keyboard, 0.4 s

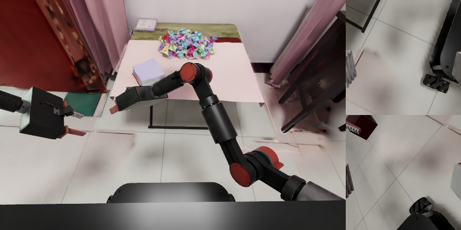R -179 474 350, -76 64 8, 55 58 59, 70. L -324 497 300, 46 86 19, 38 0 -92, 70. Base. Head 0 56. Camera 673, 0 82 57, 100 0 0

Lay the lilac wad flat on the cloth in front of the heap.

B 18 -7 0.2
